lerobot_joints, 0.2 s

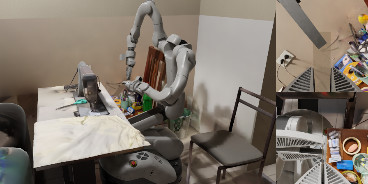R joints 81 11 132 -153 139 8 43, 251 -334 350, 19 24 -95, 13 -97 -22, 2. L joints 43 37 88 -124 7 10 -6, 292 -306 308, 11 -97 -21, -66 8 -74, 32. Camera 875 1622 974, -32 -88 -34, -94 34 0
{"right_j1.pos": 80.8, "right_j2.pos": 10.6, "right_j3.pos": 132.1, "right_j4.pos": -152.6, "right_j5.pos": 138.6, "right_j6.pos": 7.9, "right_j7.pos": 43.5, "right_grip.pos": 1, "left_j1.pos": 42.7, "left_j2.pos": 37.3, "left_j3.pos": 88.0, "left_j4.pos": -124.0, "left_j5.pos": 6.8, "left_j6.pos": 9.5, "left_j7.pos": -5.9, "left_grip.pos": 27}

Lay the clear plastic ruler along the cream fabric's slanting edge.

{"right_j1.pos": 80.8, "right_j2.pos": 10.6, "right_j3.pos": 132.1, "right_j4.pos": -152.6, "right_j5.pos": 138.6, "right_j6.pos": 7.9, "right_j7.pos": 43.5, "right_grip.pos": 0, "left_j1.pos": 42.7, "left_j2.pos": 37.3, "left_j3.pos": 88.1, "left_j4.pos": -124.3, "left_j5.pos": 6.8, "left_j6.pos": 10.0, "left_j7.pos": -5.8, "left_grip.pos": 20}
